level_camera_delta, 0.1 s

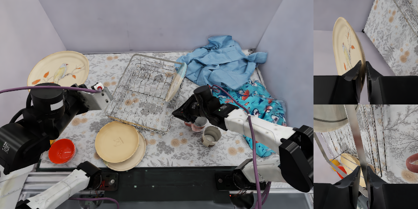R 69 732 395, -52 69 50, 58 72 -38, 11. L -263 468 334, 10 42 90, 35 83 -42, 7. Camera 849, -2 86 52, 100 2 0

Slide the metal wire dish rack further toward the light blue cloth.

R500504491493500500489 L500500500500500500493
